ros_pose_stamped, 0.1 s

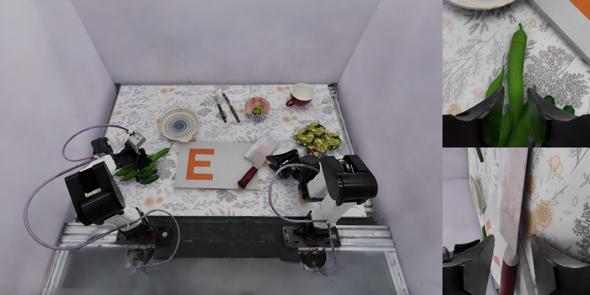R 297 -184 36, 79 47 -39, -25 -33 -91, 44. L 300 333 54, 64 -57 -52, -65 -76 2, 29. Camera -198 2 934, 53 2 -85, 2 -100 -2
right_pose: {position: {x: 0.2968, y: -0.1838, z: 0.0360}, orientation: {x: -0.754, y: 0.353, z: -0.312, w: 0.457}}
right_gripper: {position: 0.0436}
left_pose: {position: {x: 0.2995, y: 0.3329, z: 0.0535}, orientation: {x: 0.818, y: -0.299, z: 0.458, w: 0.179}}
left_gripper: {position: 0.0292}

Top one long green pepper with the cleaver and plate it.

right_pose: {position: {x: 0.2969, y: -0.1839, z: 0.0363}, orientation: {x: -0.754, y: 0.353, z: -0.313, w: 0.458}}
right_gripper: {position: 0.0437}
left_pose: {position: {x: 0.2996, y: 0.3327, z: 0.0537}, orientation: {x: 0.817, y: -0.300, z: 0.459, w: 0.179}}
left_gripper: {position: 0.0289}
